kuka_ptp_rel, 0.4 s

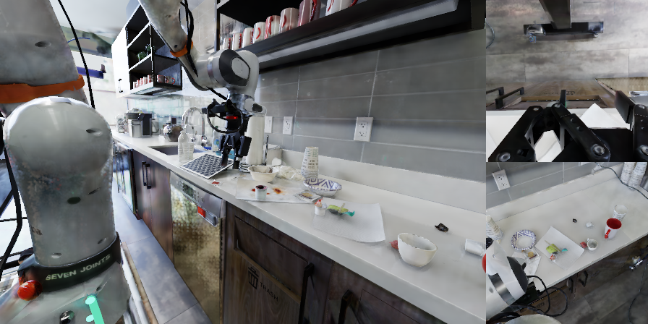R joints 3 -15 8 -140 2 113 11, 383 76 143, -21 -4 -98, 4 100 -5, 64. Camera 17 -424 289, 63 75 -21, 77 -64 3

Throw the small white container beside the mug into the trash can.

PTP_REL {A1 0.26, A2 0.80, A3 -2.99, A4 -5.48, A5 1.34, A6 18.85, A7 -11.33}
GRIP(64.5)
